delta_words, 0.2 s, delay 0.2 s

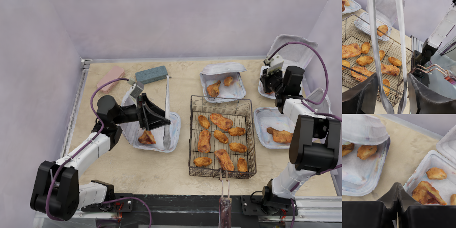R 344 828 639, -27 37 89, 93 -15 34, 0. L -55 722 402, 99 -2 13, 10 -50 -86, 39. Camera 986, -5 87 50, 100 5 0

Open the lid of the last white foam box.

R left 65 down 15 near 38 tipnear 1 ccw 4 tipleft 4 L close 10
